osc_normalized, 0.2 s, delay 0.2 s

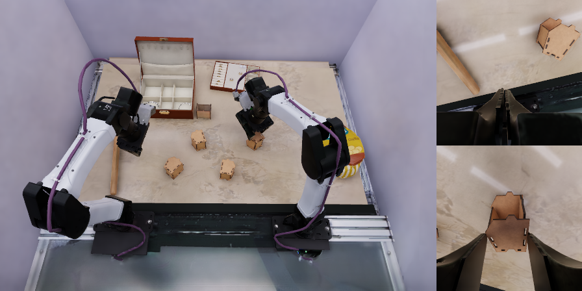R 332 -145 78, 21 14 -97, 58 -81 1, 50. L 197 253 161, 24 -6 -97, -26 -97 0, 3. Camera -193 -7 960, 47 0 -88, 3 -100 2

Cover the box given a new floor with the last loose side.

[0.003, -0.001, -0.008, 0.000, 0.000, 0.000, 0.82, 0.000, 0.000, 0.000, 0.000, 0.000, 0.000, 0.94]
